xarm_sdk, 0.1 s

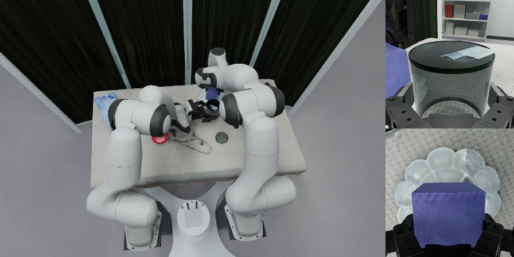R 677 -180 77, 1 0 -100, -39 -92 -1, 64. L 555 -163 70, 28 -94 -21, -96 -29 3, 81. Camera -130 -4 1166, 46 -2 -89, -8 -100 -2
right.set_servo_cartesian([677.3, -180.0, 77.0, -179.7, -0.6, -23.0])
right.set_gripper_position(637)
left.set_servo_cartesian([554.8, -163.0, 69.5, 172.8, -77.6, -65.9])
left.set_gripper_position(812)

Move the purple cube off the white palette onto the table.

right.set_servo_cartesian([622.8, -208.1, 96.5, -179.9, 0.0, -22.8])
right.set_gripper_position(233)
left.set_servo_cartesian([532.0, -93.7, 75.1, 179.2, -78.9, -72.7])
left.set_gripper_position(416)
